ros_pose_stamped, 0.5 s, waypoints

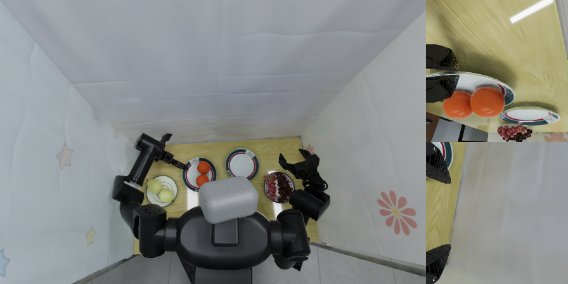R 380 -340 244, 80 21 -57, 26 -97 1, 92. L 314 188 38, -30 -75 -59, -21 -55 81, 5. Camera 57 45 1373, 30 0 -95, 3 -100 1
right_pose: {position: {x: 0.3803, y: -0.3397, z: 0.2444}, orientation: {x: -0.877, y: -0.119, z: -0.463, w: 0.054}}
right_gripper: {position: 0.0924}
left_pose: {position: {x: 0.3143, y: 0.1883, z: 0.0380}, orientation: {x: 0.877, y: -0.163, z: -0.087, w: 0.444}}
left_gripper: {position: 0.0046}

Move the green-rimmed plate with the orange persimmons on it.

left_pose: {position: {x: 0.2377, y: 0.0738, z: 0.0506}, orientation: {x: 0.791, y: -0.413, z: -0.211, w: 0.400}}
left_gripper: {position: 0.0000}
